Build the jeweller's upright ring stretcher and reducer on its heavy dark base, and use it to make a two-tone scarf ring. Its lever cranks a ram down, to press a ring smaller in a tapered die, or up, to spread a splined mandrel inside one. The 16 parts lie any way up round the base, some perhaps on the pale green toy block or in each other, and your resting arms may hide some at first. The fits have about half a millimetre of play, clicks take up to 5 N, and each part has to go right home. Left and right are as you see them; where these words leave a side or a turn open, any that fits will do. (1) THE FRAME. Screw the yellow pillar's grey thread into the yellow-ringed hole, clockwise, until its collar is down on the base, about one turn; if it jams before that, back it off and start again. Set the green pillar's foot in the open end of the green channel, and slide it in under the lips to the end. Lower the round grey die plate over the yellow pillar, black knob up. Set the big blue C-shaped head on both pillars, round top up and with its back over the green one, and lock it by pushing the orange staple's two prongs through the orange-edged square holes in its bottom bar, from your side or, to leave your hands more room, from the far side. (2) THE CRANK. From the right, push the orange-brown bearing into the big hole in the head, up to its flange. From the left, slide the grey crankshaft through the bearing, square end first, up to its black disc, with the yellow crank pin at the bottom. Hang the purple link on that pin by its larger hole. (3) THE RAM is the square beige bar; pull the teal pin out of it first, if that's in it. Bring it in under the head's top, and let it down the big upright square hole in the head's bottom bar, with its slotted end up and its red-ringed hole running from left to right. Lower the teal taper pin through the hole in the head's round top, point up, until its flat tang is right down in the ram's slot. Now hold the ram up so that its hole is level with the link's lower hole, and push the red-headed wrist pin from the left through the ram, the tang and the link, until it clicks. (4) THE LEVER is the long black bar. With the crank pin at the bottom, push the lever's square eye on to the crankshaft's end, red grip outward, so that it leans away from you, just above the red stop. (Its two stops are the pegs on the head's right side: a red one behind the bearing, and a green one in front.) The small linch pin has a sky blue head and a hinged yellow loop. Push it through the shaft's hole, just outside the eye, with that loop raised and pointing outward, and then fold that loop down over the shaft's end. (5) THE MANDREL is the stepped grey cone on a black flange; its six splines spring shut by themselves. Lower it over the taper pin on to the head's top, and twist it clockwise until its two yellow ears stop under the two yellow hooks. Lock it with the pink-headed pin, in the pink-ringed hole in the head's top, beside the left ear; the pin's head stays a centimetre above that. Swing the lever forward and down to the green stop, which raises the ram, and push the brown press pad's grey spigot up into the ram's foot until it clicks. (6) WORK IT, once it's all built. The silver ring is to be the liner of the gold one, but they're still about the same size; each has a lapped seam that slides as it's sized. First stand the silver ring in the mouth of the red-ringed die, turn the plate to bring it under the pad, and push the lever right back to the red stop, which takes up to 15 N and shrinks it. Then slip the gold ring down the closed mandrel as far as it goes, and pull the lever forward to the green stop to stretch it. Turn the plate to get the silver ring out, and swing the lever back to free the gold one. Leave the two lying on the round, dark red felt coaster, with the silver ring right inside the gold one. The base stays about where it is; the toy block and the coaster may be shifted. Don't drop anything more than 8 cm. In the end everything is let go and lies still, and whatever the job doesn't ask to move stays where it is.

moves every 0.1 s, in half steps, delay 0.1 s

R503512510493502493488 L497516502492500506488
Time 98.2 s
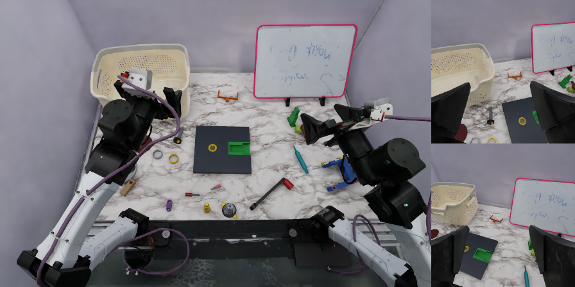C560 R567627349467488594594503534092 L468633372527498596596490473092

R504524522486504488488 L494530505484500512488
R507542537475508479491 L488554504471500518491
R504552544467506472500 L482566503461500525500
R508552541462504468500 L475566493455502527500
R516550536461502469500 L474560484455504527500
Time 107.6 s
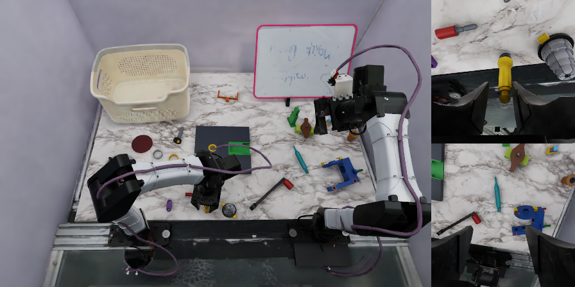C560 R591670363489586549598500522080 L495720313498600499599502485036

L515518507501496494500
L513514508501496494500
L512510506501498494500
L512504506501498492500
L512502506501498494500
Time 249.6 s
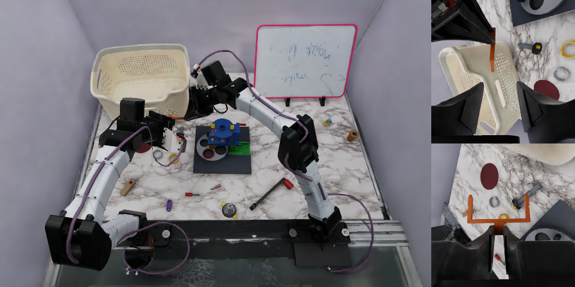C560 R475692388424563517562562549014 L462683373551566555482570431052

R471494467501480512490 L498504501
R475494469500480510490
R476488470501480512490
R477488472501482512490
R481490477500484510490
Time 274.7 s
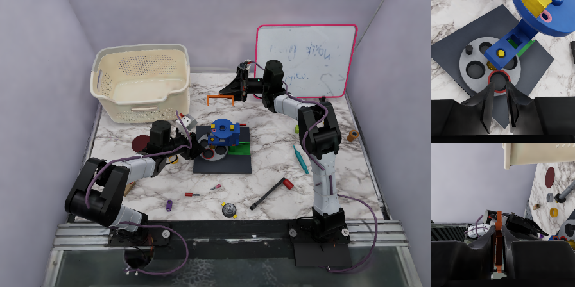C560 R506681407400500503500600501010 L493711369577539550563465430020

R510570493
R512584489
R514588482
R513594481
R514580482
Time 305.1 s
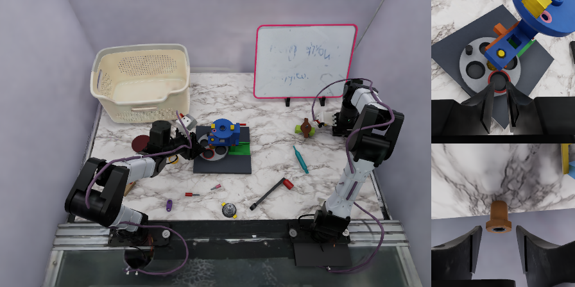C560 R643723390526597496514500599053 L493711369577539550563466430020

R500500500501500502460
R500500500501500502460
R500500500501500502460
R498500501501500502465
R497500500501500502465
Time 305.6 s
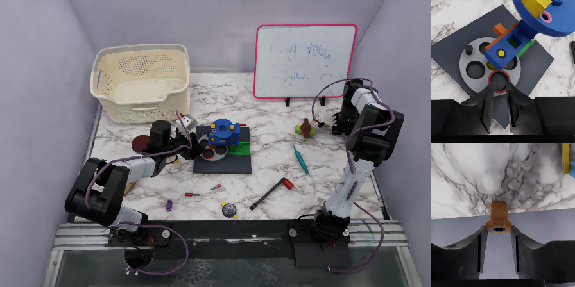C560 R643723389526597496515500599036 L493711369577539550563466430020

R497498500501500502464
R499500498
R499498498
R497500500
R497500500
R499478498
R499456498
R499456498
R498456501
R500458507
R500458510
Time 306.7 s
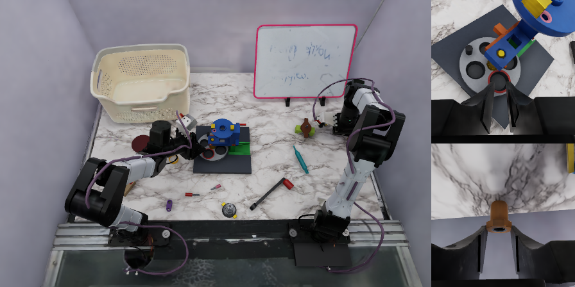C560 R643723388523597494515502599036 L493711369577539550563466430020

R503458510504498495490
R504458512504498495490
R505460514505498494490
R507466513505498494490
R505478506504500495490
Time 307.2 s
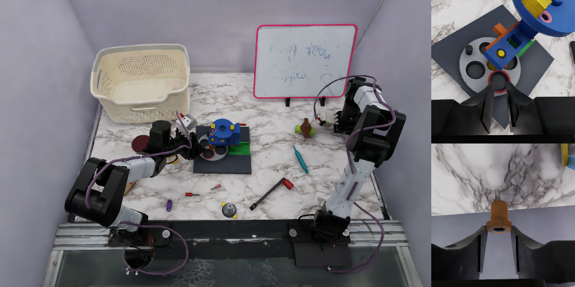C560 R643719389523597496515501599036 L493711369577539550563466430020

R504488502
R504498502
hold
R503502500
hold
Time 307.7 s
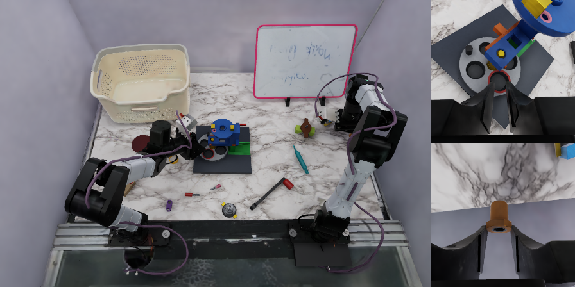C560 R643717389523597496515500599036 L493711369577539550563466430020

hold
hold
hold
R500504503
R500504503
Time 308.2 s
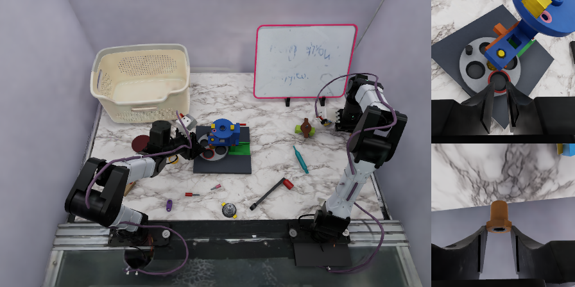C560 R643717389524597496515500599036 L493711369577539550563466430020

R500504503
R482496513509498506490 L491498511509500506500
R465486523515498511490 L481498521515498511500
R440474533524496520490 L470494534526496519500
R419460538533496528490 L463490541535494524500
R424460535533496528490 L460488544534492523500
R417466532533496533490 L456482549537492528500
R411478530531494537490 L451476552541490530500
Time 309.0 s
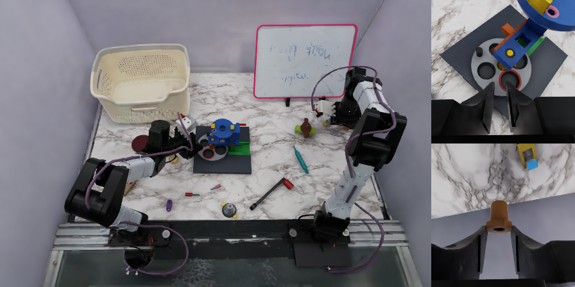C560 R634709396516598513512485598036 L489711372574540555565482426020

R419496521524494534490 L458476548536492526500
R409498524527492537490 L452472549538490529500
R402494528529490541490 L449470552539490531500
R417496525526492536490 L453470548534490527500
R408492529530490538490 L449466549537490530500
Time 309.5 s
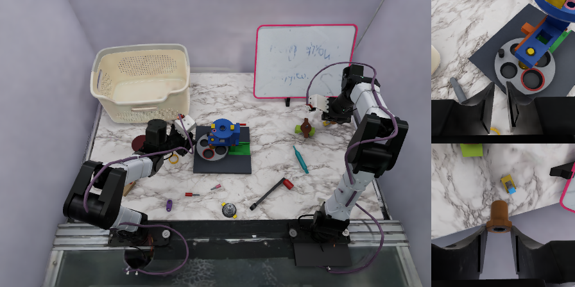C560 R620707399500597526511474596036 L483710378566540564568505426020

R402492528531488539490 L446462551539490534500
R413496523526490536490 L452462547535490529500
R404490524528486539490 L448458547535490532500
R398486526531484544490 L445456550537488535500
R411490520526486540490 L451458545534490530500
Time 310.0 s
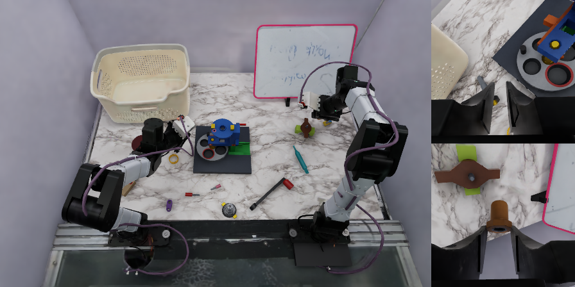C560 R607706402484591538510463592036 L476708383558539571566528431020

R403484516528482542490 L445456544533488533500
R397476517531480544490 L443452544536488536500
R408480512526482540490 L449452542532488531500
R400476508528478542490 L444448542533488535500
R394468507529474543490 L442444542534488537500
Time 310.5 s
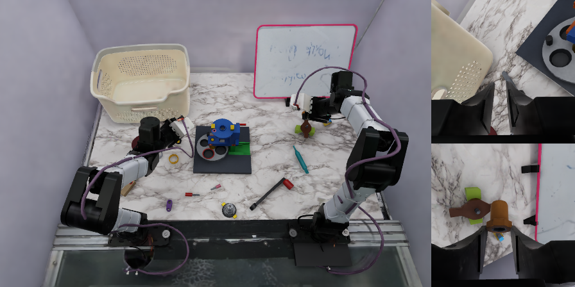C560 R594704402466582546510454588036 L469705387549538578561549438020

R408474502525478539490 L448448537531488532500
R400468495525474541490 L444446535530488535500
R397464493527472545490 L444444535531488539500
R410468491524474540490 L447446533527490535500
R404466483523470542490 L448444530528490536500
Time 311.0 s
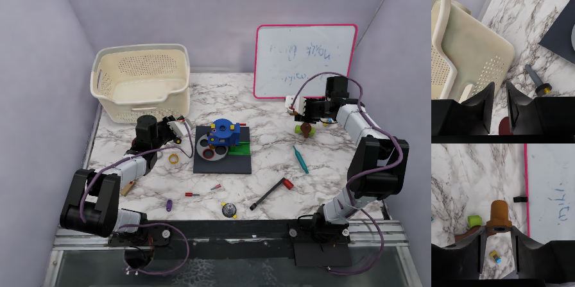C560 R580701400448569550509446584036 L462700391540536584551568447020

R400460478524466544490 L447442528529490541500
R413466479521470539490 L454448525526490536500
R406468469522466541490 L457444526525494539500
R402468462523462542490 L463440527526496543500
R416474465520466538490 L468444523523496535500
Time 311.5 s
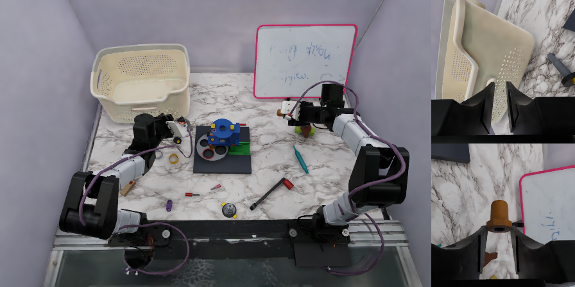C560 R568698396432555548507439579036 L457696394533534588536582455020

R414478456519462540490 L488450521521506536500
R413482451522460541490 L508456519517514537500
R425486453518464536490 L512462516515514531500
R431488451516464533490 L541470512513524528500
R440482457518466532490 L566482507507534524500
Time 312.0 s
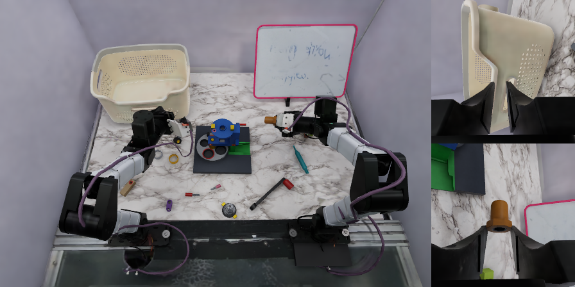C560 R557699388418542540505436576036 L457691396532531589517591462020

R451484459517470527490 L592490501502544520500
R454490457513472525490 L599496498499548516500
R462486468511476522490 L576504497498538511500
R465484468510478520490 L576510490496540508500
R467488467508478519490 L583510485495542506500
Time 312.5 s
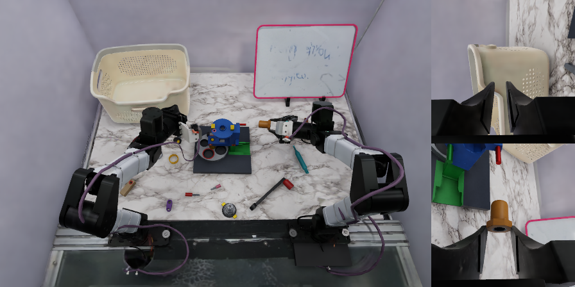C560 R552699385413533536504431573036 L472690395551534579500592461020

R468492466507480517490 L577506487496536505500
R466494463506478518490 L571502486498534504500
R465492461506478518490 L560504484497530502500
R461492459507478517490 L558504485497530502500
R460494458507478517490 L560504484497530502500
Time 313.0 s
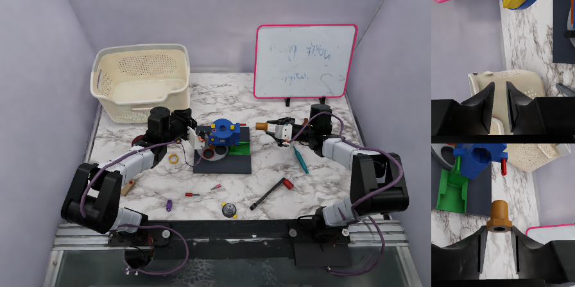C560 R549700382410529532503430571036 L484692391565536567490591460020

R460494458507478517490 L562504480497530502500
R462492458507478517490 L561504478497530502500
R462492458507478517490 L550504481497526502500
R464494457506478515490 L541502485497522502500
R459492463503480515490 L533502488497520502500
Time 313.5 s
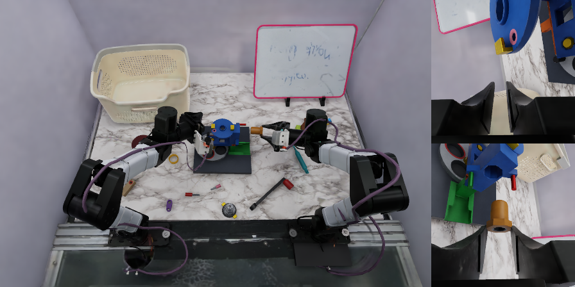C560 R544701378407525528502428570036 L494692387574537555483591462020

R453492469502482513490 L533502488496518501500
R448492476503484510490 L533502488496518501500
R450498479501488509490 L534504486496518501500
R467506484497492507490 L532504487496518501500
R483512490496496505490 L531504485498516501500
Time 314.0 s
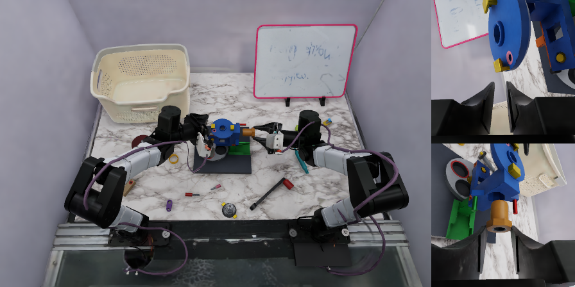C560 R535698375405520522500426568036 L498693385579538548480590462020

R497516492496498505490 L531502488498516501500
R499516491 L528502487498514501500
R497516490497496502490 L525502490497514500500
R496516488497494502490 L523502491496512501500
R497514490497494502490 L523502491496512501500
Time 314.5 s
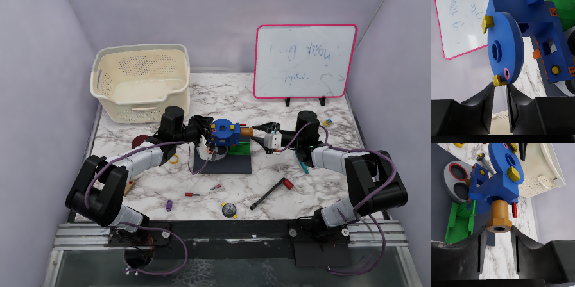C560 R535698375405520523502427568036 L502693382582538542477590464020

R497508490497494502490 L525500490496514501500
R496502491500494503490 L523502491497512500500
R497494492 L522502489497512500500
R498496494 L522502489497512500500
R499498496 L522502489497512500500
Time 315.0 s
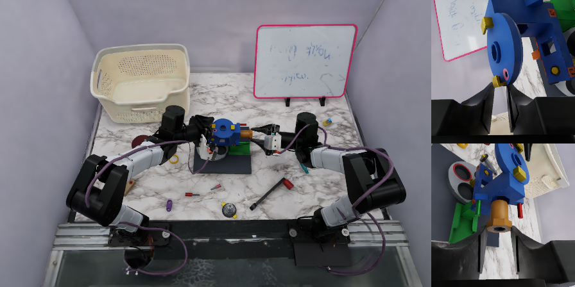C560 R535700374404519521501427569036 L502693382582538542476590464020

L522502489497512500500
L522502489496512498500
L522502489496510498500
L519502489496510498500
L519502489496510498500
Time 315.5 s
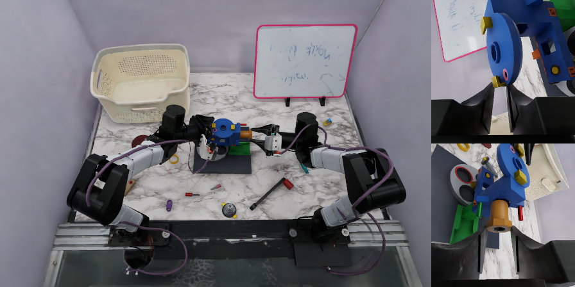C560 R535699374404519520500427569036 L503693383582539541476590464020

L518498487498510497500
L516498488498508497500
L516496488499508498500
L516496488499508498500
L515496490499508498500
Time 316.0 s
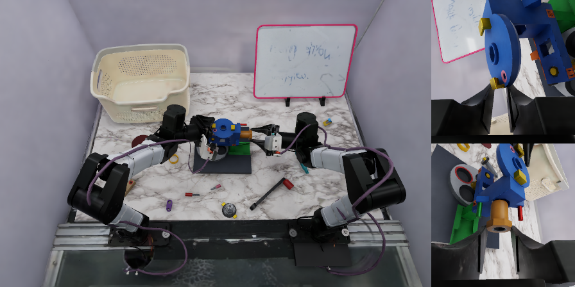C560 R535699374404519520500427569036 L503694383582540540475589463020

L515496490500508497500
L515496490500508497500
L515496490500508497500
L515496490500508497500
L515496490500508497500
L515496490500508497500
L515496490500508497500
L523496484499512496500
L528496477499516496500
L535496473499520496500
L541496468499524496500
L548498463497526495500
L551496461497528495500
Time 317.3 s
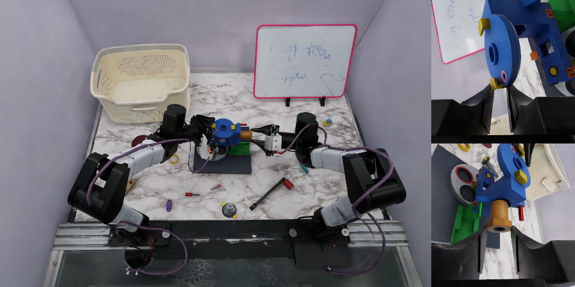C560 R535700374404519520500428569036 L503694383582540540474589463020

L553496457495528494500
L558498454497532492500
L561496448497534492500
L565496446497536492500
L565496446496534491500
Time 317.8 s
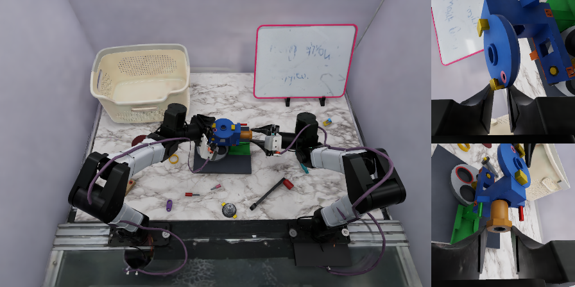C560 R535700374404519520500428569036 L503694383582541539472589464020

L565496446496534491500
L563496447496534491500
L563496447496534491500
L562496446495534489500
L562496446495532489500
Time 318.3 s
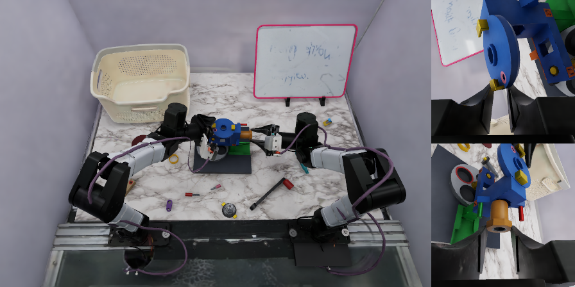C560 R535700374404519520500428569036 L504694383582542539472589464021

L562496446495532489500
L562496446495532489500
L562496446495532489500
L562496446495532489500
L562496446495532489500
L562496446495532489500
L562496446495532489500
L500500500500500500500
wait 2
L505500497
L490494493
L477488489
L477490489
L470486485
L465482486
L460480485
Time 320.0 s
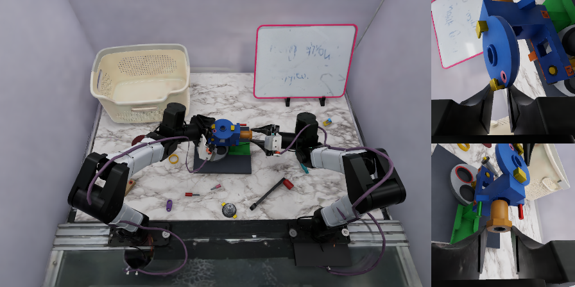C560 R535700374404519520500428569036 L503694381583542536470589464021

L465482486
L464482491502494499500
L462482495504492499500
L458482496506492501500
L456482497506490501500
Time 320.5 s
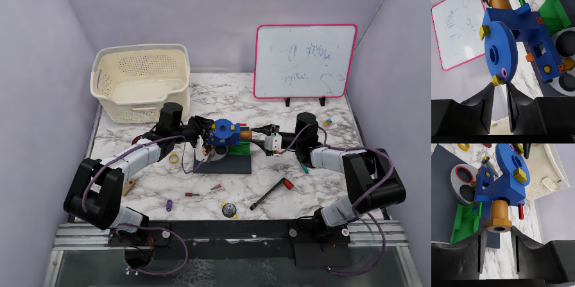C560 R535700374404519520500428569036 L501691379584542533470588463020

L454488498506490501500
L458498500504488502500
L459510505501488504500
L460520506499486506500
L460522506497486507500
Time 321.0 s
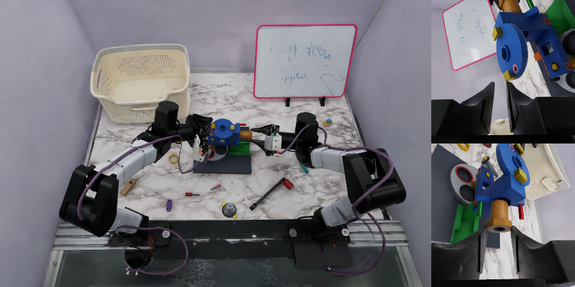C560 R535700374404519520500428569036 L501687377586539532472590467020

L460522506497484507500
L460522506497484507500
L464520508497486507500
L473512510499488506500
L483508510501490504500
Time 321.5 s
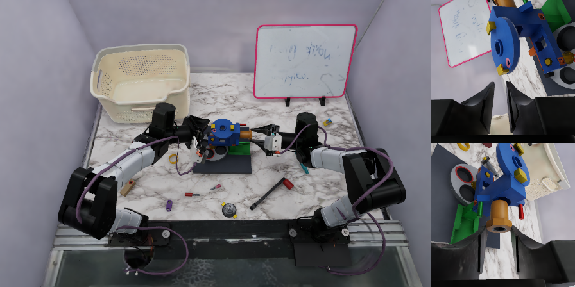C560 R535700374404519520500428569036 L497689378585540535472589465020

L492506506500494503500
L495504503
hold
hold
hold
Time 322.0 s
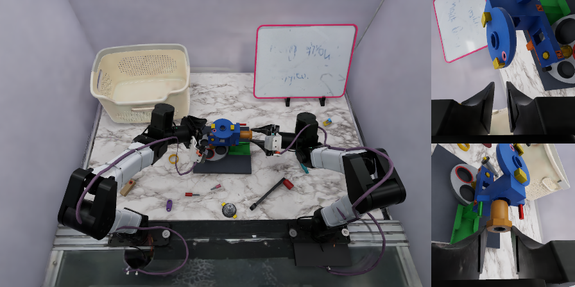C560 R535700374404519520500428569036 L496690378583542537471589464020

R502498503
R505496506
R505496506
R502496506
R501496504
R499494506
R499494506
R499494506
R499494506
R499494506
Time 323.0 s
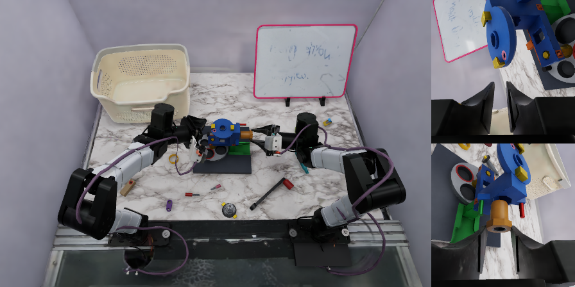C560 R535700374404519521500428569036 L496690378583542538472589464020

R499492506
R498494504
R498496501
hold
hold
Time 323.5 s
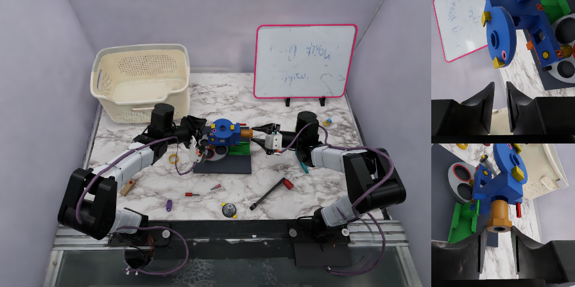C560 R535699375404519521501427569036 L496690378583542538472589464020

hold
hold
hold
hold
hold
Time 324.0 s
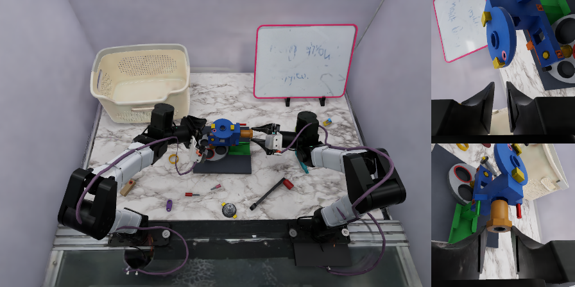C560 R535699374404519520500428569036 L496690378583541537472589464020

R494502499
R489502498
R486502498
R486500500
R484500502
R482498503
R487498507
R489498505
R489500505
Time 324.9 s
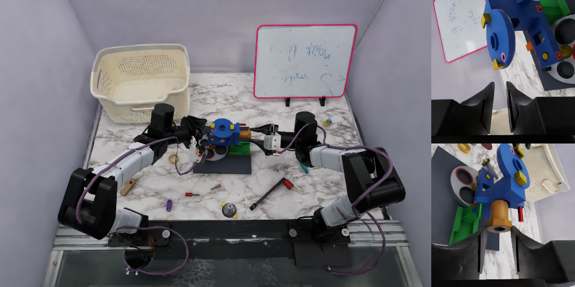C560 R534699374404519519500428569036 L496690378583542537472589464020

R489500505
R491500504
R491500504
R492498503
R498500504
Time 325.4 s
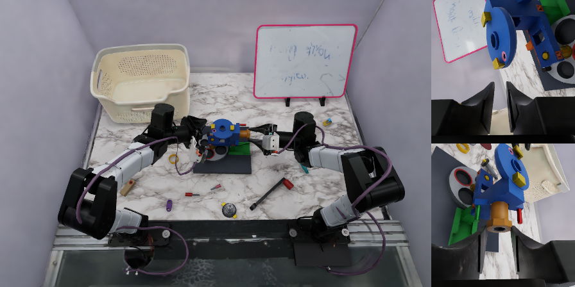C560 R532699374404519520500427569036 L496690378583542537472589464020

hold
hold
hold
R494500502
R486500500
R478500501
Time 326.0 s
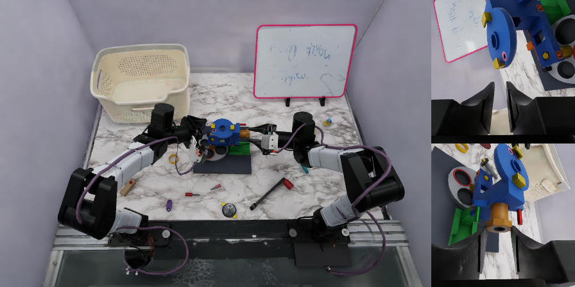C560 R531699374404519520500428569036 L496690378583541537472589464020

R476500500
R478500501
R481500501
R483500500
R483500500
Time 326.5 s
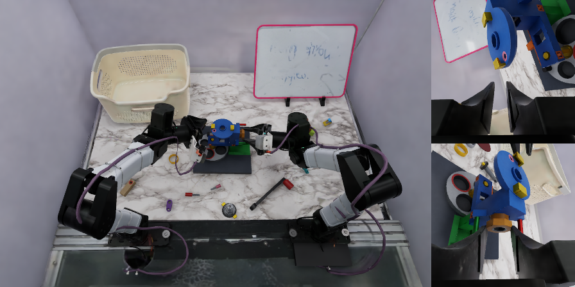C560 R527699374404519520500427569036 L496690378583541537472589464020

R483500500
R483500500
R488500501
R493500500
R493502497
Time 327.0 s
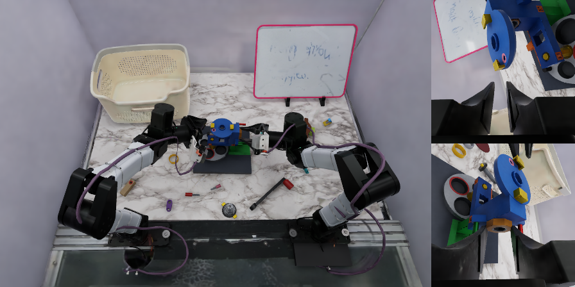C560 R525699375404519521501427569036 L496690378583541537472589464020

R493502497
R493502497
R493502497
R493502497
R495502496
R495500496
R495502496
R495502496
R495502496
R495502496
R495500496498500501514
R495500496498500501510
R495502496500500500510
R500502500
R500504497
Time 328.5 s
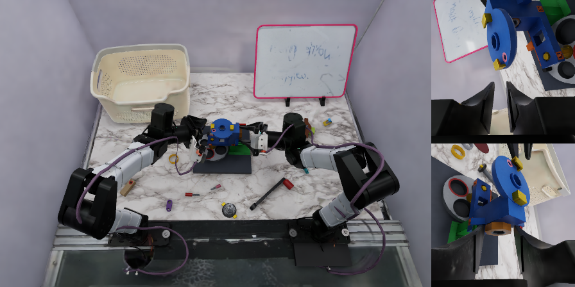C560 R524699375404518522502427569046 L496690378583541537472589464020

R500502497
R500504497
R500502497
R500502497
R500502497
R500502497
R500502497
R500502497
R500502497
R500502497
R500502497
R500502497
R500502497
hold
R508496497 L492504499493492497533
R515488497 L483508497487486495533
R519482496 L470516497479476491524
R524474495 L458524493471468487500
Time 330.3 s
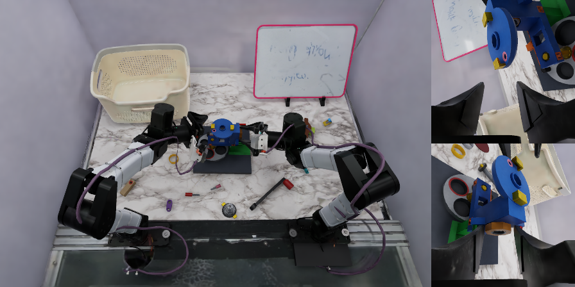C560 R525699374404519521501428569046 L495690379583541538475588460052

R525470497 L450530489467460484500
R528468502 L446540482463458482500
R528466505 L447544481460456482500
R528464505 L447544481460456479500
R521472505 L447542481460456479500
